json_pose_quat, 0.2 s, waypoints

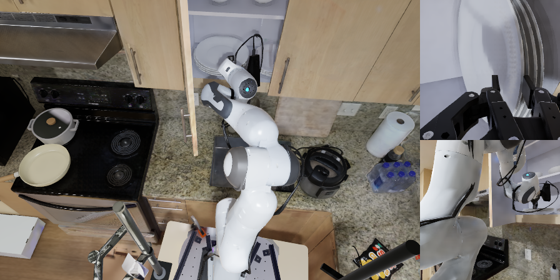R 723 126 719, 83 31 -46, -43 -17 -89, 31. Camera -340 19 1637, 57 10 -82, 18 -98 0
{"arm": {"position": [0.723, 0.126, 0.719], "rotation": [0.424, -0.704, 0.486, -0.297], "gripper": 0.031}}

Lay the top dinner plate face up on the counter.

{"arm": {"position": [0.726, 0.125, 0.732], "rotation": [0.427, -0.701, 0.487, -0.299]}}
